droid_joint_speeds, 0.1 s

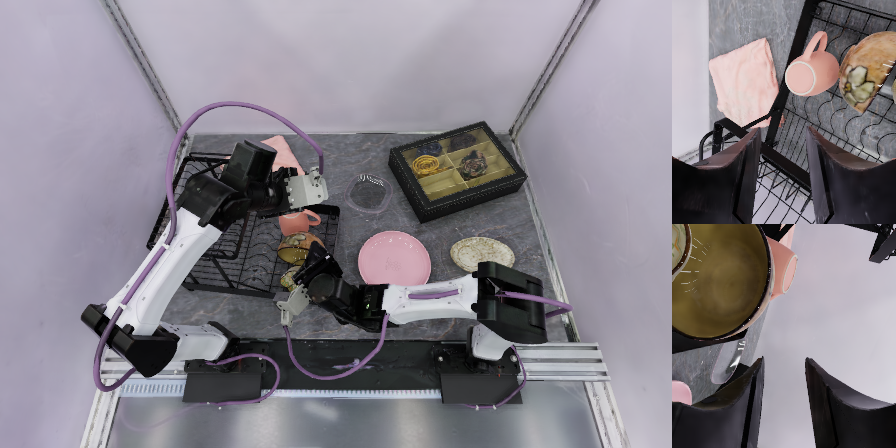R joints 78 94 52 15 40 -79, 213 80 181, 75 55 -36, 22 31 92, 34. L joints -32 75 89 -61 2 53, 288 151 307, 55 -39 -74, -83 -18 -52, 35. Camera -161 11 969, 50 2 -87, 1 -100 -2

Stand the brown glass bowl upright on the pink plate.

[0.02, 0.21, 0.06, 0.12, -0.01, -0.18, 0.59, -0.01, 0.02, 0.02, -0.01, -0.01, -0.01, 0.58]
